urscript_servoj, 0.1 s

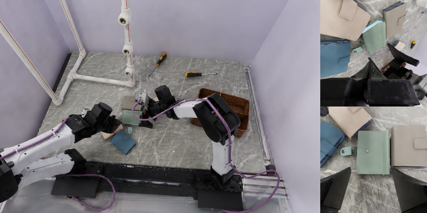R joints 41 113 58 13 -40 -29, 279 64 47, 1 86 -51, 100 -2 -1, 88. L joints -38 51 29 -33 -15 -110, 211 158 105, 59 -13 -79, 78 -17 61, 0. Camera -180 -46 910, 52 2 -85, 7 -100 2
servoj([0.7145, 1.9650, 1.0077, 0.2279, -0.6957, -0.5119]) # right
rq_move(1) # right
servoj([-0.6573, 0.8988, 0.5049, -0.5739, -0.2660, -1.9250]) # left
rq_move(255) # left

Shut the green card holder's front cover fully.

servoj([0.7102, 1.9713, 1.0094, 0.2285, -0.7047, -0.5087]) # right
rq_move(0) # right
servoj([-0.6552, 0.8997, 0.5036, -0.5738, -0.2650, -1.9211]) # left
